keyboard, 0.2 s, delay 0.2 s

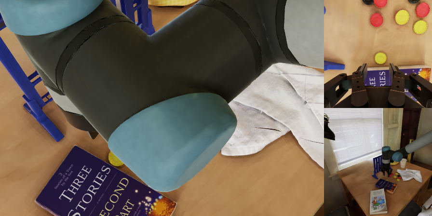R -77 453 180, 0 100 0, 85 0 -53, 42. Camera 536, 1 89 45, 100 -1 0

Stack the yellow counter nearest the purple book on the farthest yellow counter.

> d2 f15 s1 x1
